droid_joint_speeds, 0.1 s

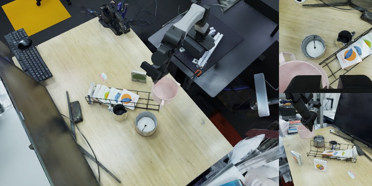R joints 12 126 130 -61 3 5, 501 104 242, 56 7 -83, 12 -99 0, 3. Camera 942 470 1245, -30 -33 -89, -74 67 0

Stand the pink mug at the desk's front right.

[-0.15, -0.04, -0.04, -0.05, -0.02, -0.01, 1.00]
